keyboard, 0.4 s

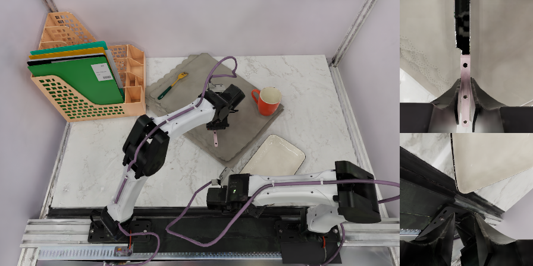R 178 857 232, 31 88 36, 56 -47 68, 27. L 34 888 528, -6 88 47, 100 3 6, 11. Camera 950, -2 87 49, 100 2 0

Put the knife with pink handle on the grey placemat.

R> x1 L> d19 s11 e17 x11
